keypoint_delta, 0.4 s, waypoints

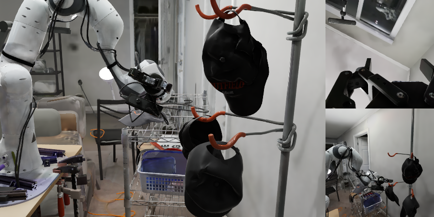R -49 131 964, -14 -34 -93, 91 33 -26, 87. Camera 417, 0 23 97, 100 0 0

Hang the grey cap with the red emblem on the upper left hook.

R501490501497504497509500500
